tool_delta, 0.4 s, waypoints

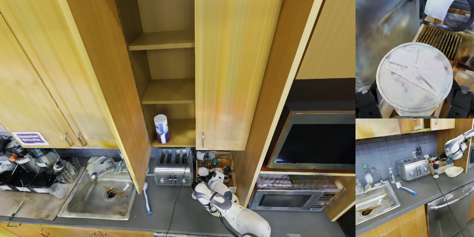R 111 1129 756, -30 51 81, 94 0 35, 75. Camera 1286, -4 61 79, 100 7 0

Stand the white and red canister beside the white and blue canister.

R627496414500500500461
